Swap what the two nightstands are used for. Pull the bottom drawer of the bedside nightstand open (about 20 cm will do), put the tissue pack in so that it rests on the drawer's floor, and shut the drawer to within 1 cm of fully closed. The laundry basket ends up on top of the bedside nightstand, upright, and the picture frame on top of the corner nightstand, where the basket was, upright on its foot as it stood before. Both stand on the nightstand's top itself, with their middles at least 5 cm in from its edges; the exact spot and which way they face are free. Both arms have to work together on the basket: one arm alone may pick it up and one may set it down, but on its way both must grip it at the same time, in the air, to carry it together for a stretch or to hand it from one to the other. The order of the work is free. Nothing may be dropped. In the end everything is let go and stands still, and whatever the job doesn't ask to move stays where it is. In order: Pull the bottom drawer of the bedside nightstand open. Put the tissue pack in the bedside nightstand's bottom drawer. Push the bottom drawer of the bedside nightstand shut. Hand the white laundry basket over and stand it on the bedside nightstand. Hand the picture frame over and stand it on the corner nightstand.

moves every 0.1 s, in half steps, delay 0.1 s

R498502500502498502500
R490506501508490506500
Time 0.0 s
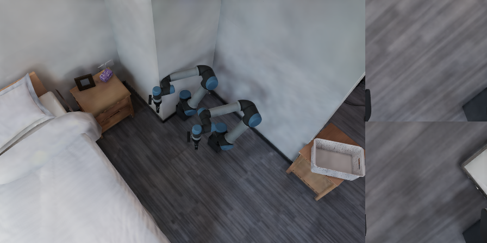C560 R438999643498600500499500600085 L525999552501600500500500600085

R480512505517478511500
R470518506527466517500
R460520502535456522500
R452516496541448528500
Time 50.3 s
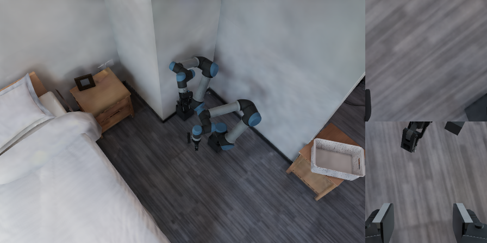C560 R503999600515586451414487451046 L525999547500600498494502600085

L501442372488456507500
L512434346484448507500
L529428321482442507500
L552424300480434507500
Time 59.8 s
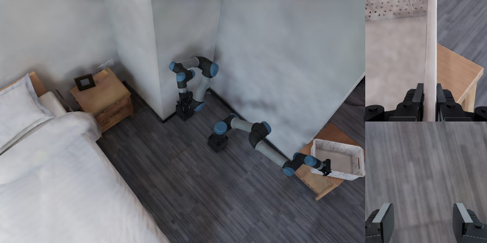C560 R503999600515586451414487451046 L789999478577564496483515403006

L427424444498516500494
L411410435498520500494
L413410435498520498494
L427422446498518498494
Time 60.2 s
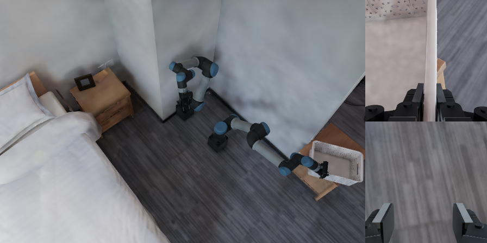C560 R503999600515586451414487451046 L777999468576565489473515405006

L442434459498514498494
L467456482498508498494
L484474493
L494482504
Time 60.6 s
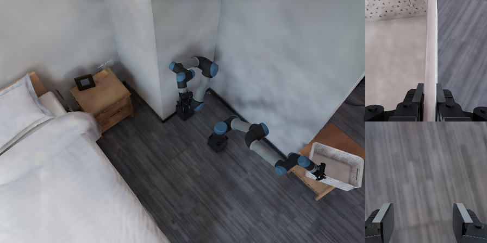C560 R503999600515586451414487451046 L768999461575564483466515407006

L496480504
L496486502
L496484502
L498490502
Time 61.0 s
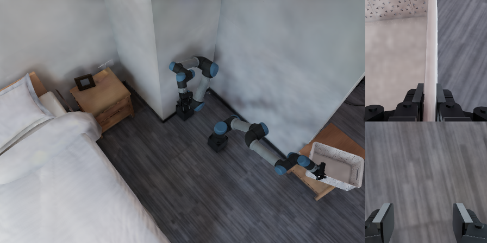C560 R503999600515586451414487451046 L768999461575564482466515407006

L498492502
L500494500
L500498500
hold
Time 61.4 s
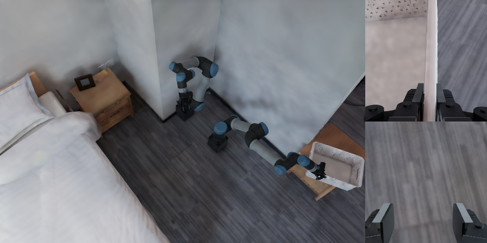C560 R503999600515586451414487451046 L767999461575563482466514407006

hold
hold
hold
L490500493502502502494
L465498474504510502494
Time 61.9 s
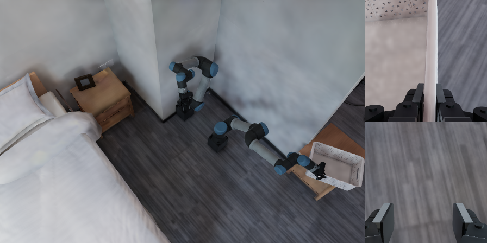C560 R503999600515586451414487451046 L767999461575564482466514407006

L425496442508522504494
L380496414512538507494
L333490393515550511494
L290488383519562511494
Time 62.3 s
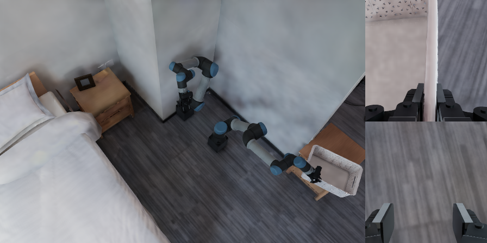C560 R503999600515586451414487451046 L752999450569567474451518415006

L246486379521572511494
L207488389524584509494
L301492434516556507494
L280492449516562505494
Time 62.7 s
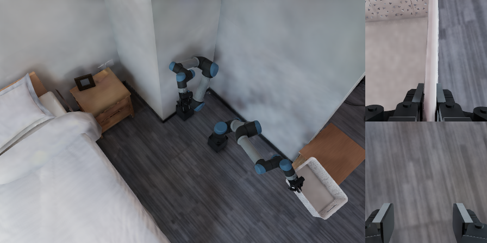C560 R503999600515586451414487451046 L707999430549576457418523448006

L232492460518574507494
L259494468516566505494
L248494493516570505494
L209498521516584505494
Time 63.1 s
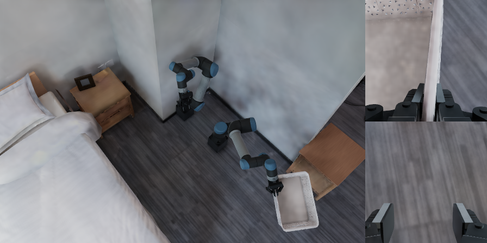C560 R503999600515586451414487451046 L666999423527582449404523486005

L242498523514574505494
L243498553512576507494
L217500590512588507494
L250500581510578507494
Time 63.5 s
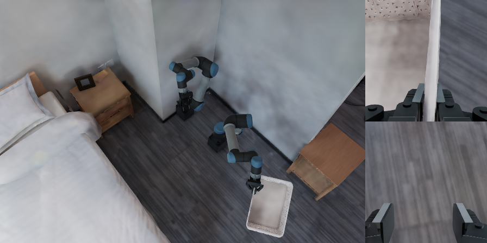C560 R503999600515586451414487451046 L618999429499587450408519535006

L264500608506578506494
L252504650506588508495
L283504635506578508494
L308504654505576510494
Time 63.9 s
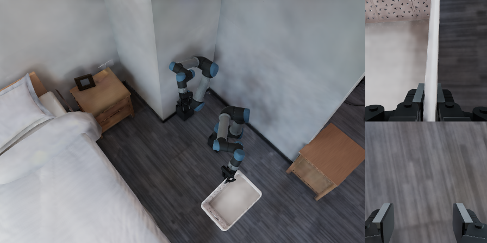C560 R503999600515586451414487451046 L570999452470588463441513579005

L310508689505584512495
L333508670503574510494
L363508677501572514494
L373512704501578516495
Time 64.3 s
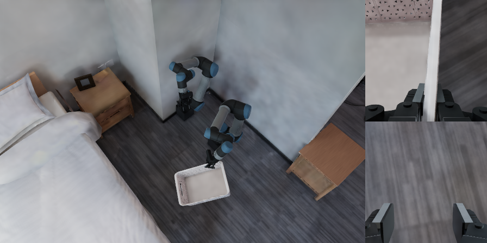C560 R503999600515586451414487451046 L540999481452586484482508598005

L389510681501568516495
L417508676503564516495
L430512691503568518495
L423518754505588526495
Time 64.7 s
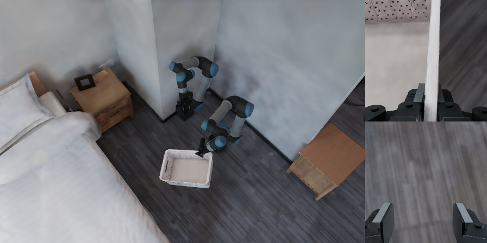C560 R503999600515586451414487451046 L521999513442581508524508597005

L452518732505578526495
L476518705505570526495
L493516676505562524495
L503516646505550520495
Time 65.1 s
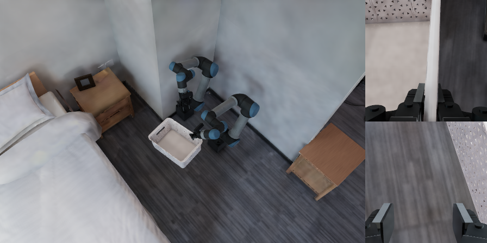C560 R503999600515586451414487451046 L512999555441571539565513575005

L508514615505540516495
L510510583503528512495
L508506548504518508495
L503504522502508502495
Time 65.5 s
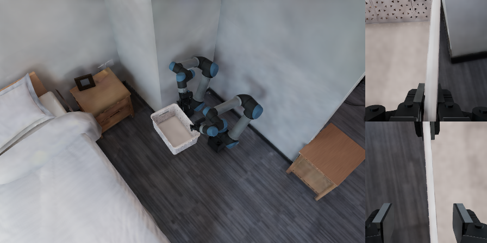C560 R503999600515586451414487451046 L514999574445564554580519557005

L500502506
hold
hold
hold
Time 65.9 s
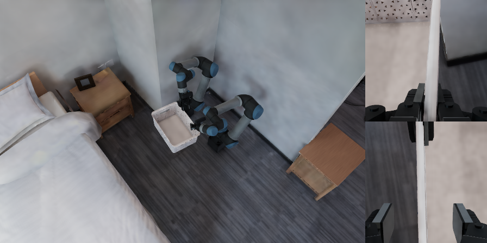C560 R503999600515586451414487451046 L514999576446563556581519556005

hold
R500508494
R499534478496500504500
R504566460492500504500
R511592450490500505500
R518598453488500503500
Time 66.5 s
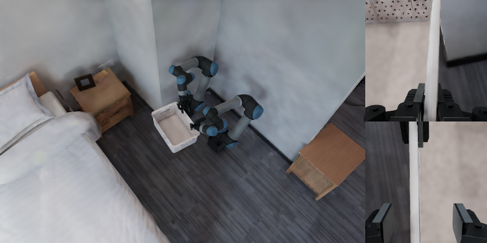C560 R503999595514584448414484452046 L514999576446563556581519556005

R522590463490500503500
R519562477492500502500
R512530491
R506508500
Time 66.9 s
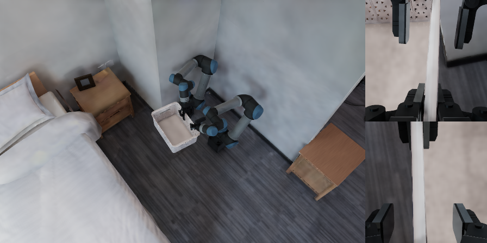C560 R506999589512581443414480453046 L514999576446563556581519556005

R504500502
hold
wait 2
R502500502500500500460
R500500502500500500460
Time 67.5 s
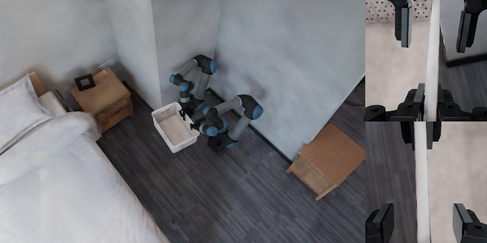C560 R506999589512581443414480453044 L514999576446563556581519556005

R500500502500500500460
R500502500500500500473
R500502500500500500489
R500500500500500500495
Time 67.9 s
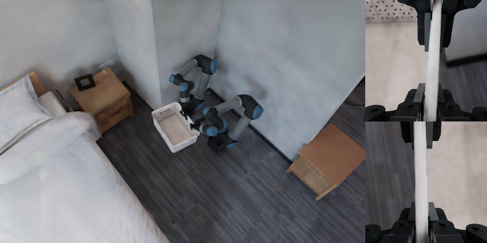C560 R506999589512581443414480453006 L514999576446563556581519556005

R502500500500500500495
R502500500500500500495
hold
hold
hold
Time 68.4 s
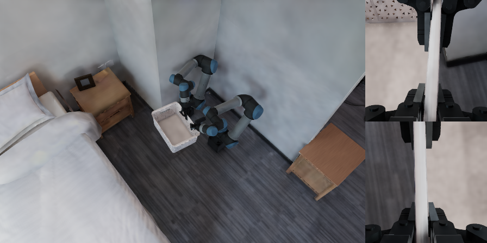C560 R506999589512581443414479453006 L514999576447563556581519556005

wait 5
L498500500500498500537
L498500500500498500537
L500500500500500500537
L502500500500500500526
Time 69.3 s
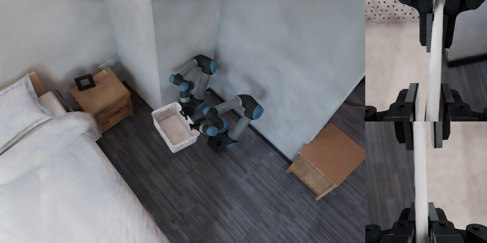C560 R506999589512581443414479453006 L514999576446563556581519556022

L500500500500500500514
hold
L512482491
L523464481
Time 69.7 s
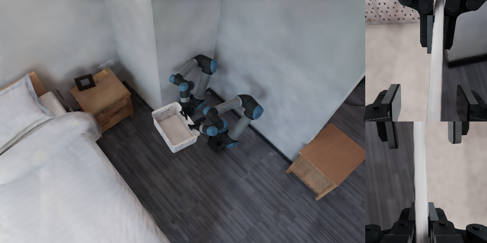C560 R506999589512581443414479453006 L514999576446563556581519556042

L542428466500500500506
L550410457500500500506
L548412458500500502507
L536432466
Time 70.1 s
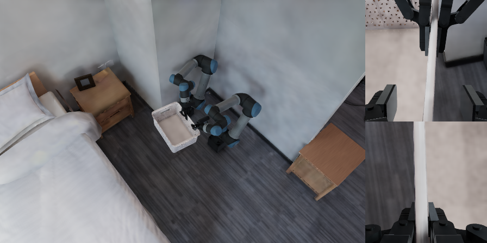C560 R506999589512581443414479453006 L521999570446563556581519556048

L519466483
L506486492
L500502500
hold
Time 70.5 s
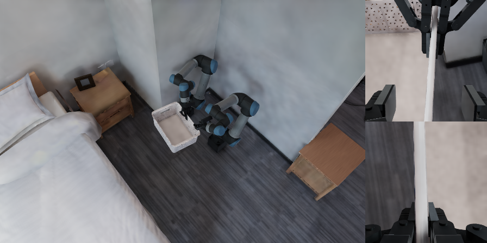C560 R506999589512581443414479453006 L525999567446563556581520556049

hold
hold
R478498493500506498495
R417494472502522498495
R324488447506548496495
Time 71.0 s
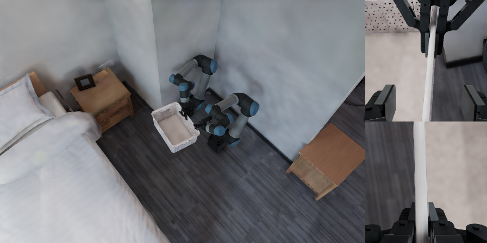C560 R504999588511581443413480455006 L525999567446563556581520556049

R227484436508574496495
R296488460506554498495
R249494479504564498495
R179502510504582496495
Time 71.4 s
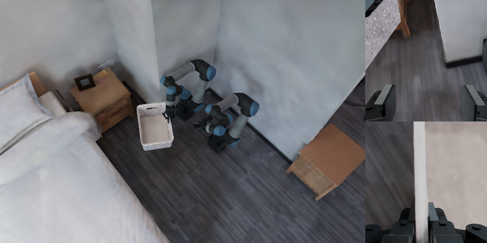C560 R466999579493584446402483487005 L525999567446563556581520556049

R213502511504574496495
R197510555504576496495
R160520607502586496495
R198518601500576498495
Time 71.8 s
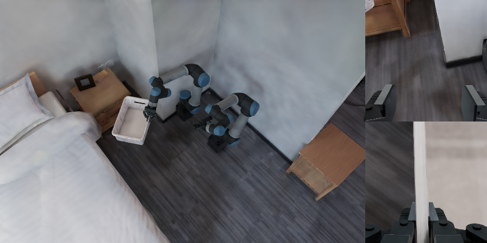C560 R412999584471585457407486533006 L525999567446563556580520556049

R227528636500572498495
R229536672500574498495
R262532656500566498495
R316532653500554500495
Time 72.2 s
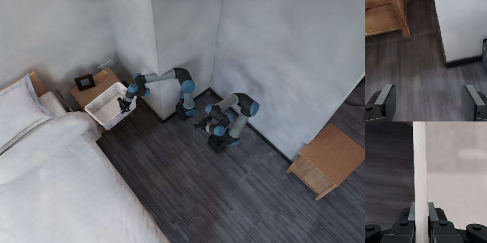C560 R358999611456586475434487574006 L525999567446563556581520556049

R353530641500546502495
R356528645500546502495
R438512569500520500495
R483500519
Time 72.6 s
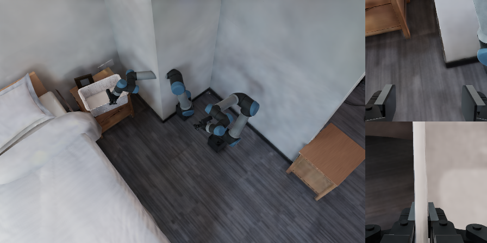C560 R333999634451586488456487589006 L525999567446563556581520556049

R494498504
R494498504
R496498504
hold
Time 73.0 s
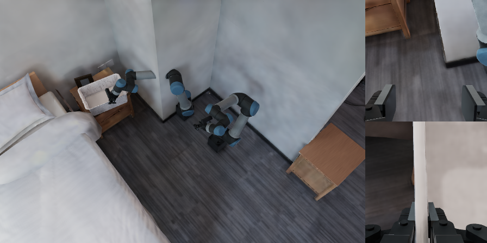C560 R332999635451586488457488589006 L525999567446563556581520556049

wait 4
R500502500
R500504500
R500506500
R500508500
R500510500
R500510500
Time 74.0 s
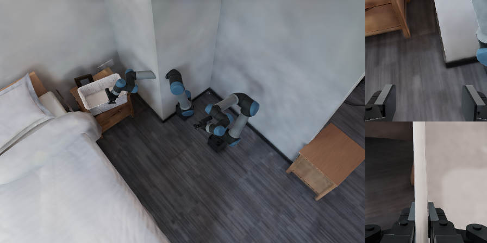C560 R331999636450586488457487589006 L525999567446563556581520556049

R500510500
R500510500
R500512500
R502512500
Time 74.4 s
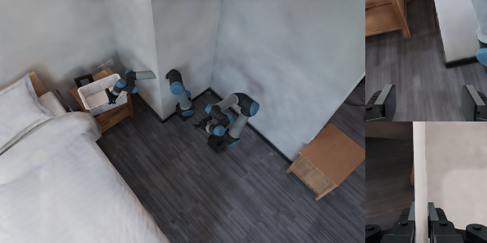C560 R331999636450586488457487589006 L525999567446563556581520556049

R502512500
R502510500
R500508500
R502508500
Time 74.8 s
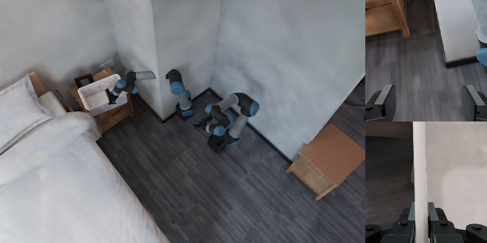C560 R331999636451586488457487589006 L525999567446563556581520556049

R502508500
R502510500
R502508500
R502508500
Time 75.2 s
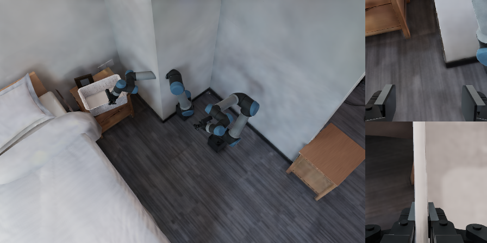C560 R331999636451586488457487589006 L525999567446563556581520556049

R502508500
R502506500
R502508500
R502508500
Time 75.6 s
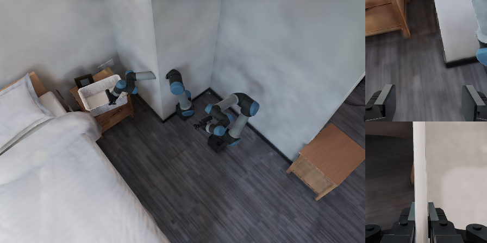C560 R331999636451586488457487589006 L525999567446563556581520556049

R502506500
R502506500
R502506500
R502508500
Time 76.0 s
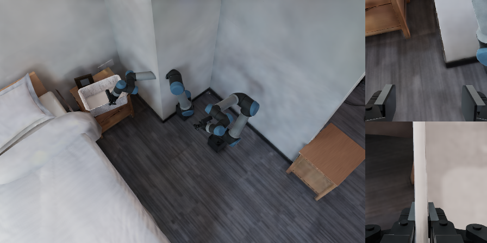C560 R331999636451586488457487589006 L525999567446563556581520556049

R502508500
R502508500
R500500500
hold
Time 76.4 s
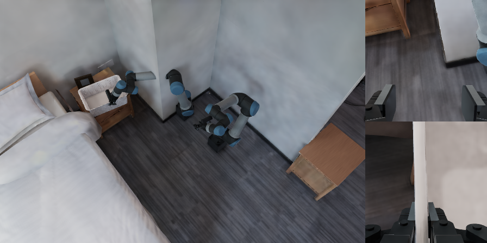C560 R331999636450586488457487589006 L525999567446563556581520556049

hold
R502504500
R502506500
R502506500
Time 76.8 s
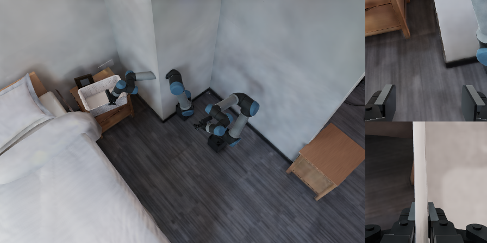C560 R331999636451586488457487589006 L525999567446563556581520556049

R500504500500500500537
R500502500500500500537
R500500500500500500536
R502500500500500500523
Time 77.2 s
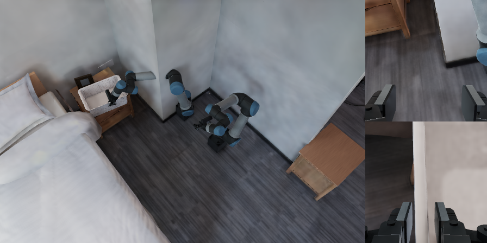C560 R331999636450586488457487589026 L525999567446563556581520556049

R502500500500500500511
hold
R508474500
R518452501
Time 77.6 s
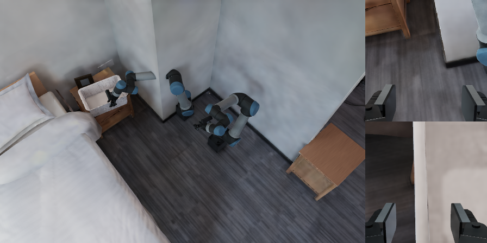C560 R331999636451586489457487589043 L525999567446563556581520556049

R530416502
R538396502
R542380500
R544378500
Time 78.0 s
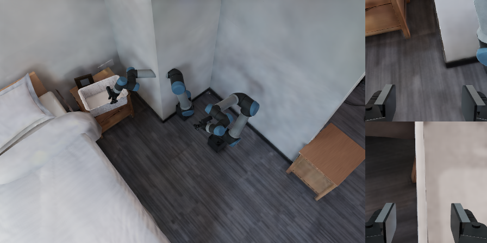C560 R336999636451586489457487590043 L525999567446563556581520556049

R544378500
R544378500
R530422500
R514462497
